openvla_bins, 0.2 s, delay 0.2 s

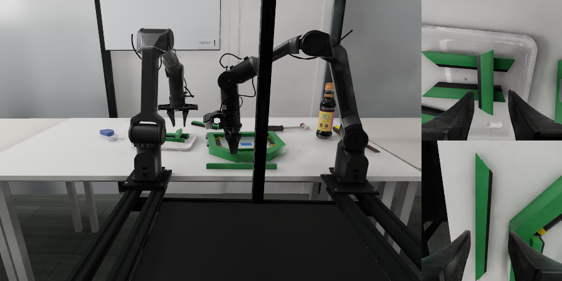R 74 23 910, 9 93 35, 0 -35 94, 44. L -133 -74 1161, 3 91 41, 100 0 -6, 38. Camera 386, -1 -95 -32

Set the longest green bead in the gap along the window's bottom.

129 128 128 128 127 128 113 128 128 127 128 128 128 99
